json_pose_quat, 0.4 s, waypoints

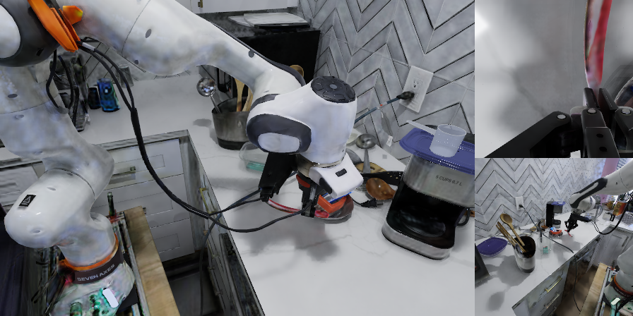R 480 -190 71, 15 16 -97, 69 69 22, 8. Camera 107 -559 574, 37 73 -57, 89 -45 -1
{"arm": {"position": [0.480, -0.190, 0.071], "rotation": [0.039, 0.378, 0.919, 0.105], "gripper": 0.008}}

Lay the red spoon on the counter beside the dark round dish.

{"arm": {"position": [0.475, -0.206, 0.041], "rotation": [0.048, 0.366, 0.921, 0.120], "gripper": 0.000}}
